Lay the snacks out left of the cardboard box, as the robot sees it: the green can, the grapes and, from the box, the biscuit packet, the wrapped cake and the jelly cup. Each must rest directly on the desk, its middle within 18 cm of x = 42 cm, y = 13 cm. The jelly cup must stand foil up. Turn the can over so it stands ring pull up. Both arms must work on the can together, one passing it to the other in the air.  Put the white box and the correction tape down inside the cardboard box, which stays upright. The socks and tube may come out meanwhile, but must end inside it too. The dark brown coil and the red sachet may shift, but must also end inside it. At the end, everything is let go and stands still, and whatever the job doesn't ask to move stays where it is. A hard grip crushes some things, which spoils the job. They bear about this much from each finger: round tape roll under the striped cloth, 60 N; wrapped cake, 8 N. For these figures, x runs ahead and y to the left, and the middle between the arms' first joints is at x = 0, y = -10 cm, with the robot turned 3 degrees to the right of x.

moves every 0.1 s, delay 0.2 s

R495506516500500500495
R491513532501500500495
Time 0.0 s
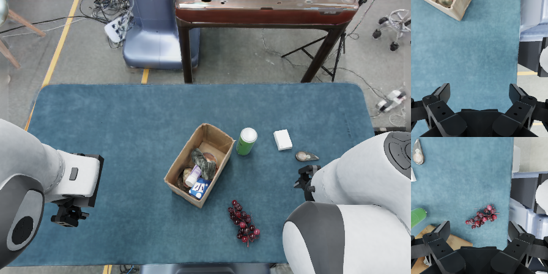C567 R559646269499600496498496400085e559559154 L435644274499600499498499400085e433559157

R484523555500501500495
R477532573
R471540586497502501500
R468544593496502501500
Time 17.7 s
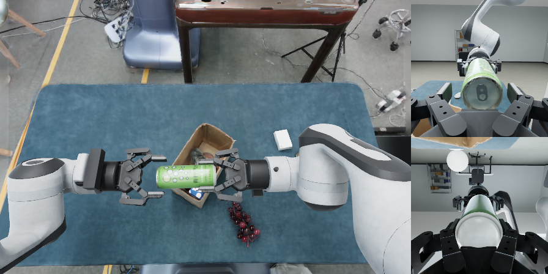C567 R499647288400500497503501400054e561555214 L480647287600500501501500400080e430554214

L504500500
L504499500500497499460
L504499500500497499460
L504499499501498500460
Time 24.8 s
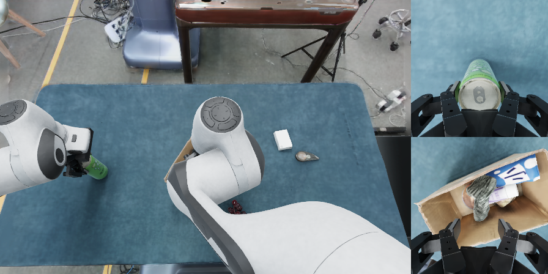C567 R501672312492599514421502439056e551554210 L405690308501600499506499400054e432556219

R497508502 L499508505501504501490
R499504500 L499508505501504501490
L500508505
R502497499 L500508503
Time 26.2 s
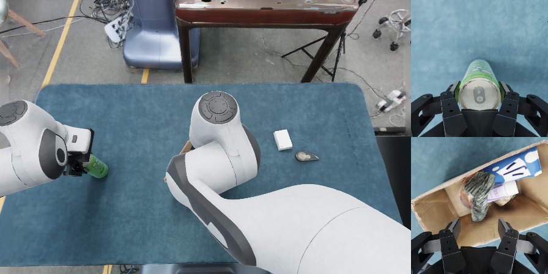C567 R500674313491599511421499439056e551555215 L405690309501600500502500400054e432556220

R501502497 L498507502
R501502498 L498507502
L498507502
L498507502
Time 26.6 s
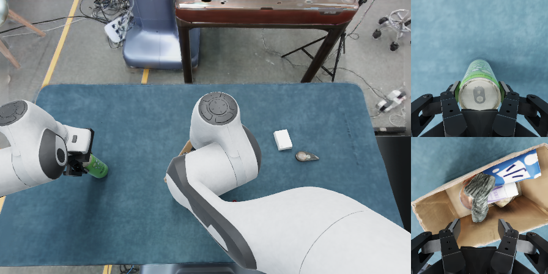C567 R500674312491599511421500439056e551555214 L405690309501600500502500400054e432556220

L498507502
L498507502
L498507502
L498507502
L498507502
L498507502
R497514504 L498507502500499501526
R494529506 L498507502500499501526
R492544509500499500500 L499507502500500501526
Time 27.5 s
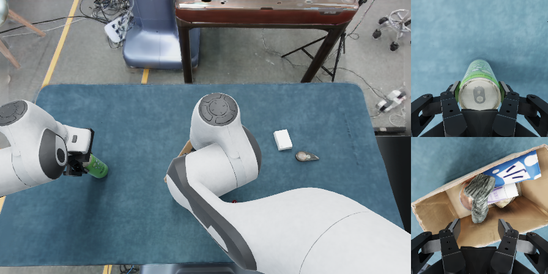C567 R500674312491599511421500439056e551555214 L405690309501600500502500400054e432556220

R489556511 L499507501499500501521
R487557512 L500488499499500500508
R486553511497501501500 L500468499
R486547511497501501500 L504450498499493500477
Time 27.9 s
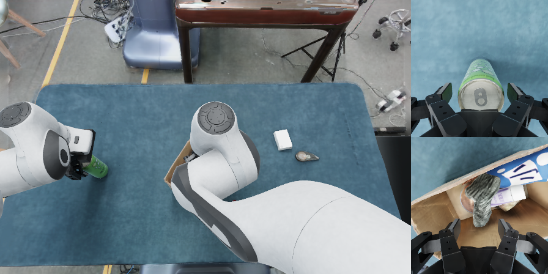C567 R501682313492599513422502438056e551557219 L405693309500600501502501400080e432556221

R486540513 L507438493498487500477
R487535513 L514442486498476501478
R488532513 L520450482498468502493
R490525511 L525461478497462503500
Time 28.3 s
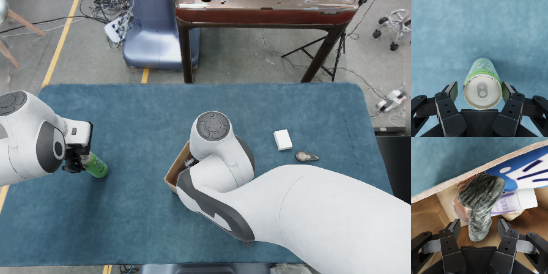C567 R499694314492599511422501437056e551561229 L405685312499600499509499400061e431555218

R491518510 L527470477496460504500
R492513509 L526474475495459504500
R493510509 L524476475495458505500
R493509508 L522475475495458505500
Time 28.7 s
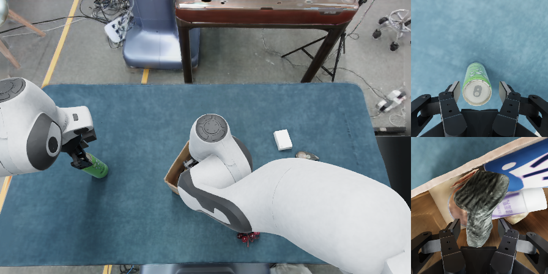C567 R498699315491599511422500437056e551564233 L412676310499600496545497411057e430553211

R493510508 L521473476496458505500
R493510506499501500460 L520471476496458506500
R495509505499501500460 L519470477496457506500
R497506503500500500460 L518470477496457506500
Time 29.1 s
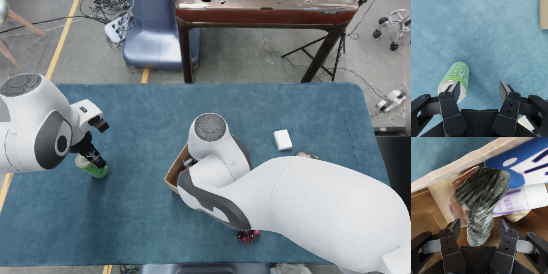C567 R497699316492599511422500438056e551565234 L421673306500600490579494439057e431552208

R500502502500500500461 L517470478496457506500
R501499500500500500472 L516471478496459505500
R501497499500500500472 L516472478496460504500
R501497498500500500472 L514475480497466503500
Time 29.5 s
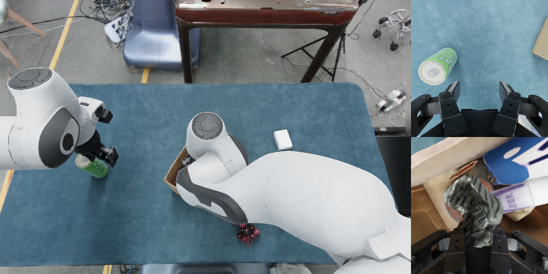C567 R496702317492599511421500438028e550567236 L428668302500599486597497477057e431552204

R501497498 L511477481498471502500
R501497498 L505480484499481502500
R501497498 L500482485499488501500
R501497498 L498484486499493501500
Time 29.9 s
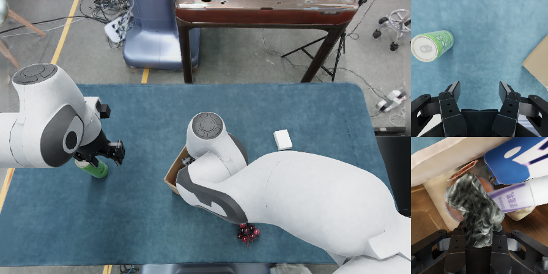C567 R496702317492599511421500438027e550567237 L433665300502599483600500508057e431552202

R501497498 L497485487499495500500
R501497498 L498485487500496500500
R501497498 L498485488500496500500
R501497498 L498486490500497500500
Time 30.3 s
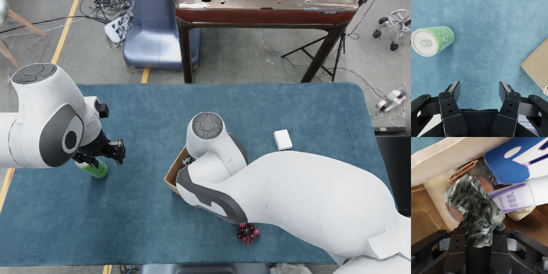C567 R496702317492599511421500438027e550567237 L434664300502598482599500514057e431551201

R501498498 L498489492
R501498497 L498495494
R501499497 L498500496
R502499497 L498504497
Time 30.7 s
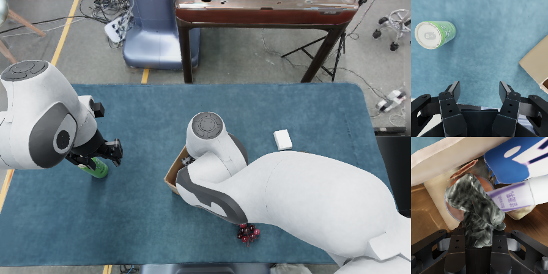C567 R496702318491599511421500438027e550567236 L434660298504598482599499517057e430551198

R502500497 L498505499
R502500497 L498504501
R502500498 L498502503
L498501504
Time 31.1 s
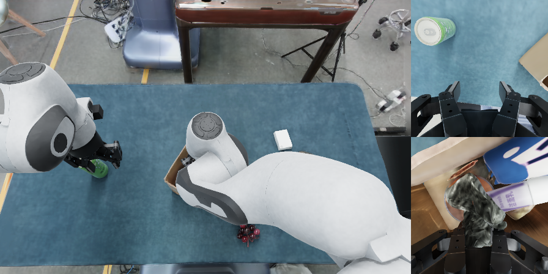C567 R496701317492599511421500438027e550566236 L434661296504598482599499517057e430551197

L498501504
L498501503
L499501502
L500501502
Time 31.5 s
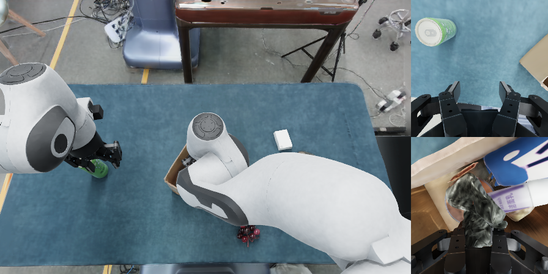C567 R497701317492599511421500438027e550566236 L433661296503598482599500517057e430551197

hold
hold
hold
hold
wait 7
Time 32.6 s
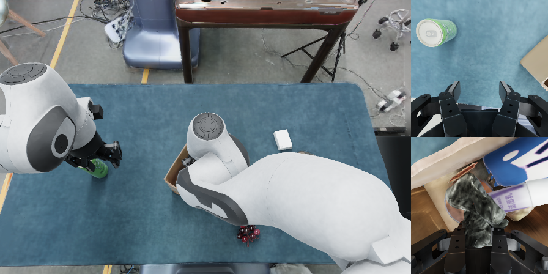C567 R497701317492599511421500439027e550566236 L433661296503598482599500517057e430551197

hold
hold
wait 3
R499491501
R498481501
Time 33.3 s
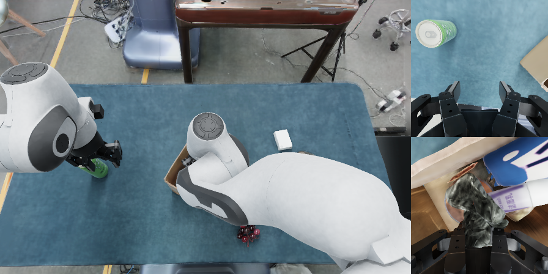C567 R497701317492599511421500438027e550566235 L433661297503598483599500517057e430551197

R498472502
R499466503
R500462503
R501461503
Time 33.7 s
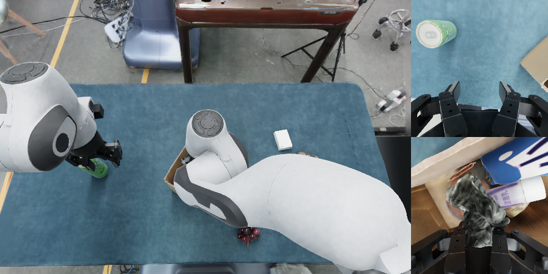C567 R496697316491599510421499438027e550564233 L433661297503598482599500517057e430551197

R501453503
R501446503
R501439504
R502435504
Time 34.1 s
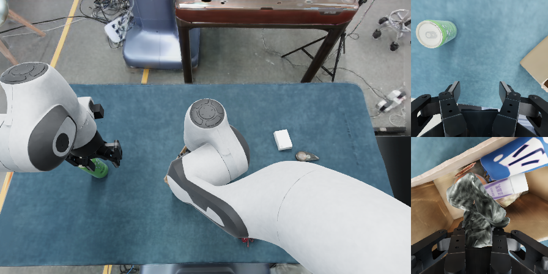C567 R495685316491599510421499438027e551560225 L433661297503598482599500517057e430551197

R514438501501494500490
R527443498501489500490
R553462493501479500490
R573478489502471499490
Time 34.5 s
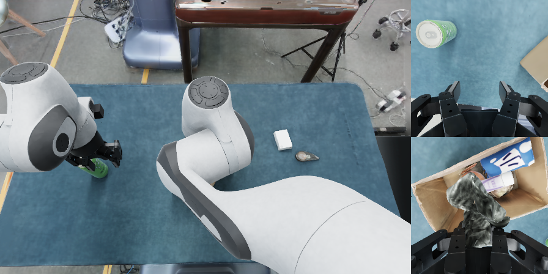C567 R497665316490599509425498434027e551555213 L433661297503598482599500517057e430551197

R589492485502466499490
R596500481502464499490
R594505479501464499490
R590508478501464499490
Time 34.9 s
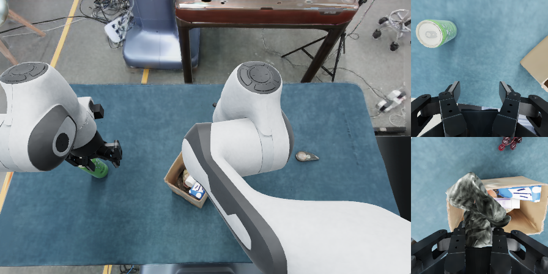C567 R516659314487599506447498415027e552552203 L433661297503598482599500517057e430551197

R565533483501473499490
R543557488501482499490
R519578494501491499490
R506592500501496500490
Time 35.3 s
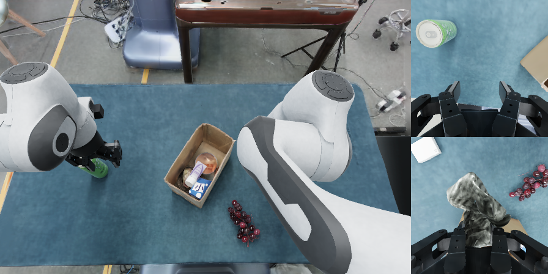C567 R541663308486599502480499402027e555552199 L433661297503598482599500517057e430551197

R500589505
R498582508
R497569510
R497558510
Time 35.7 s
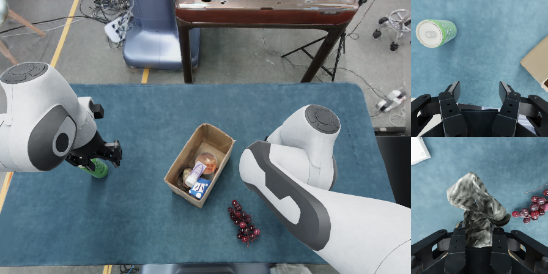C567 R545685305486599502485499401027e557553209 L433661297503598482599500517057e430551197

R497544510
R497534510
R498527510
R498524511
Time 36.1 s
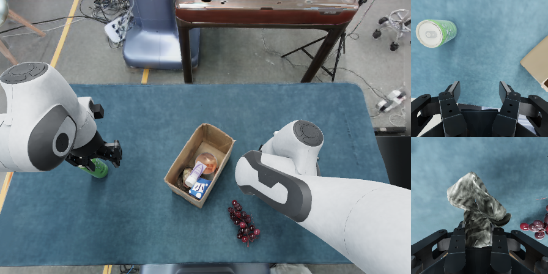C567 R545701304485599501485498401027e560558222 L433661297503598482599500517057e430551197

R499519511
R499515511
R500512511
R500509511
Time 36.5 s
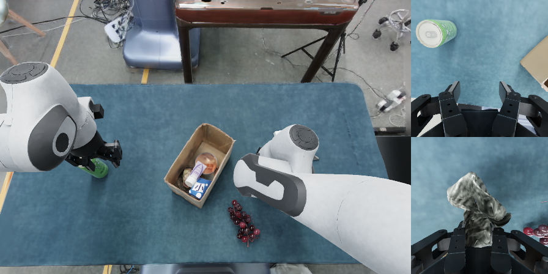C567 R545706304485599501485498401027e561560226 L433661297503598482599500517057e430551197

R500509512502499499529
R500509510501499499529
R500508507500499499529
R501505504500499499522
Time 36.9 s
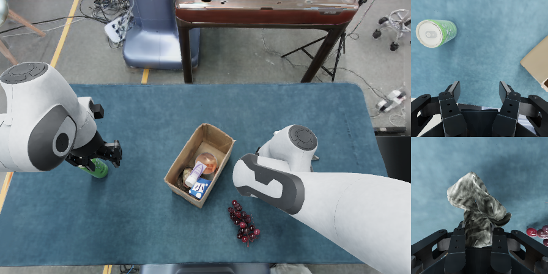C567 R544707306485599502485500401035e561561228 L433661297503598482599500517057e430551197

R502502502500499499509
R502499500
R501497498
R500497498
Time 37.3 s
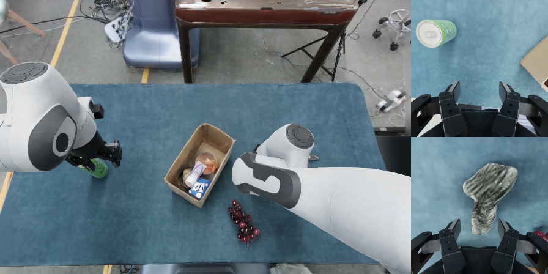C567 R544709307485599502486500401056e561562230 L433661297503598482599500517057e430551197

R500497498
R500497498
R500497498
R500497498
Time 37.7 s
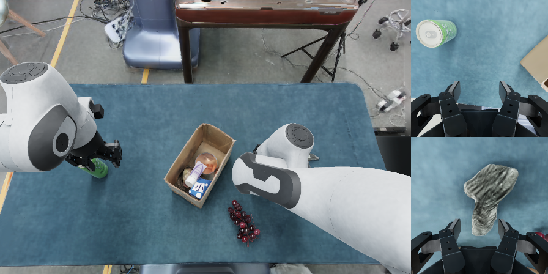C567 R545709308486599502486500401056e561562230 L433661297503598482599500517057e430551197

R500497498
R500497498
R500497498
R500497498
R500497497
R500498497
R500499496
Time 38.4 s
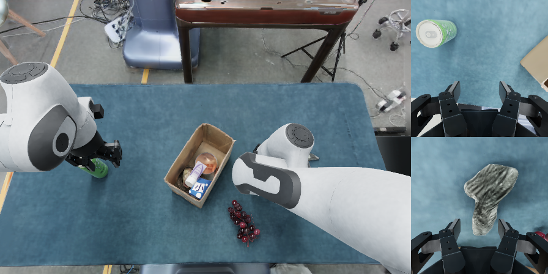C567 R545709308486599502486500401056e561562230 L433661297503598482599500517057e430551197

R500500496
R500500497
R500500498
hold
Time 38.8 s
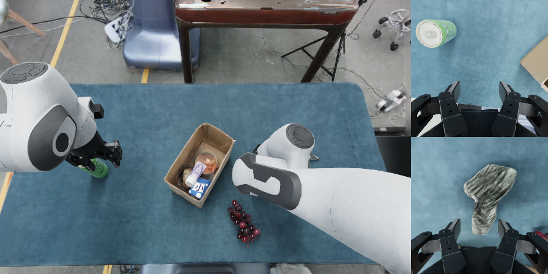C567 R545708307486599502486500401056e561562229 L433661297503598482599500517057e430551197

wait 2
R502484500
R505467500
R507448500
R509434500
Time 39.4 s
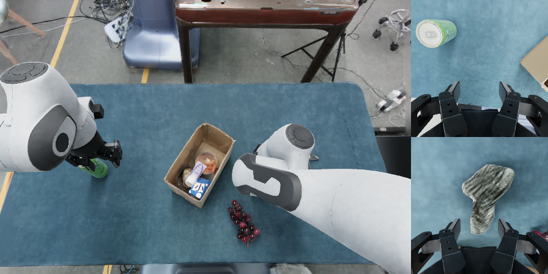C567 R545706307486599501486499401056e560560226 L433661297503598482599500517057e430551197

R506421500
R501414500501499500500
R480428499502487499482
R460444499503476499482
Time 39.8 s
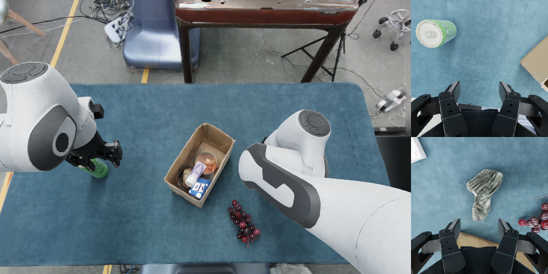C567 R547689306487599501487499401056e558555214 L433661297503598482599500517057e430551197

R444471499503465498483
R434491499502459497500
R432504501501456497500
R432508503501455497500
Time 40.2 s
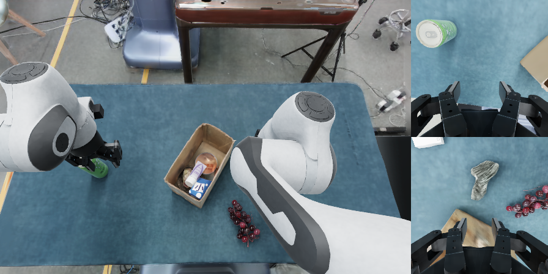C567 R537671304490600501508502400038e555552200 L433661297503598482599500517057e430551197

R432509505501454497500
R431511508500454498500
R432511509500456498500
R433512509499458499500
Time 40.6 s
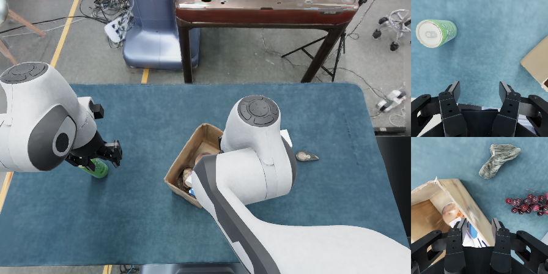C567 R518671301497600501549502413038e552552201 L433661297503598482599500517057e430551197

R443511510498464499500
R451511510498470500500
R467510511498480501500
R479509511498488502500
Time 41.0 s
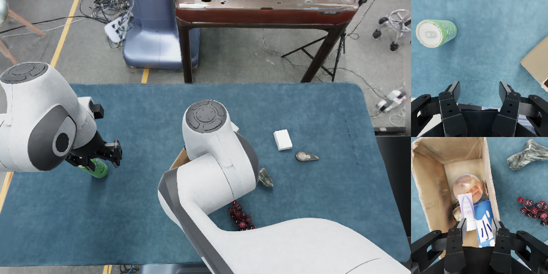C567 R501672300501600502579500438038e550553206 L433661297503598482599500517057e430551197

R487508511497493502500
R490507510498495502500
R490506510498495502500
R490506510498495502500
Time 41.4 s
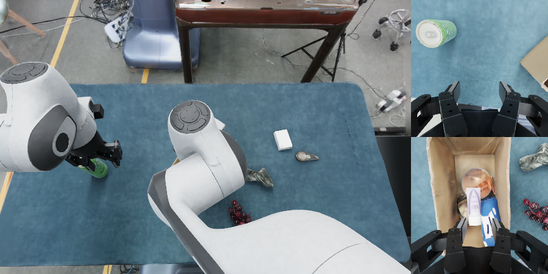C567 R497673300502600502584499446038e549554209 L433661297503598482599500517057e430551197

R491506509498497502500
R493506506498498502500
R496505503
R498502501
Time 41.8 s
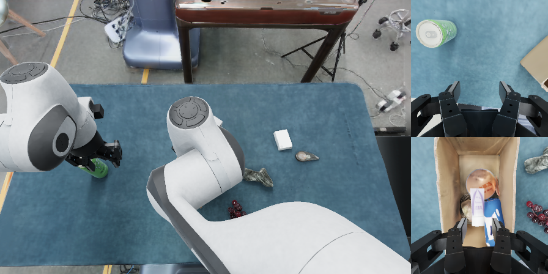C567 R495673302500600501586500449038e549554211 L433661297503598482599500517057e430551197

hold
R500497498
R501497497
R502497497
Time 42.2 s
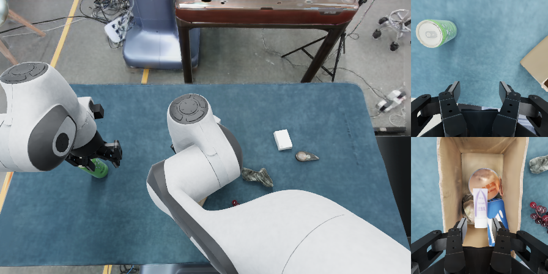C567 R494675303500600499587500450038e549555214 L433661297503598482599500517057e430551197

R502497497
R502497498
R502497497
R502497497
R502497497
R502498497
R502499497
R501501497
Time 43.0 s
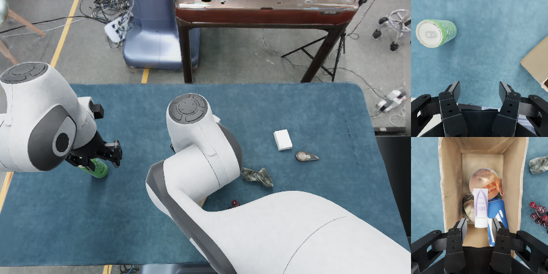C567 R494674303500600500587500450038e549555213 L433661297503598482599500517057e430551197

R501502497
R500502498
hold
hold
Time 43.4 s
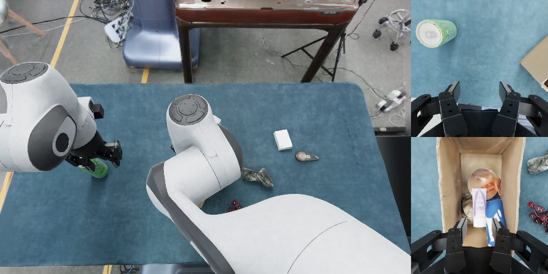C567 R495674302500600500587500450038e549555213 L433661297503598482599500517057e430551197

R498500501
R499499502
R499500502
R499500502
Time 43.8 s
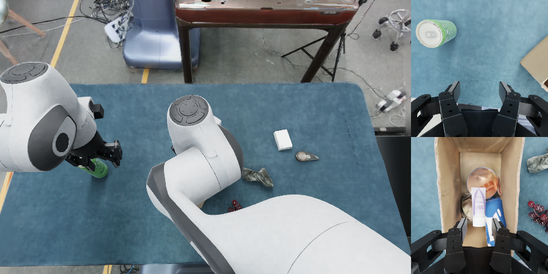C567 R495675302500600499587500450038e549555212 L433661297503598482599500517057e430551197

hold
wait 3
R500513500
R500526499500499501500
R500536499
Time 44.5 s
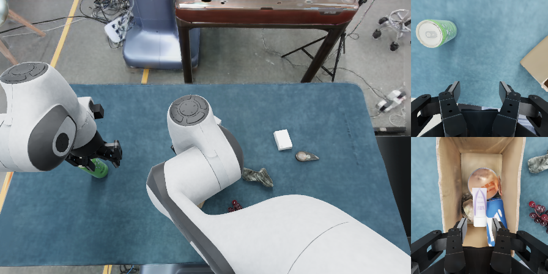C567 R495674302500600500586500450038e549555213 L433661297503598482599500517057e430551197

R499543499
R498544501
R498543504
R498537505
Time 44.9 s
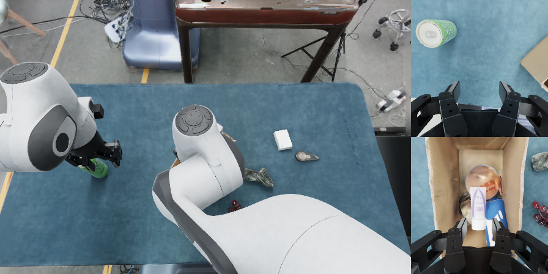C567 R495681301498600500586502450038e549556215 L433661297503598482599500517057e430551197

R497531506
R497526505
R497524505
R497523505
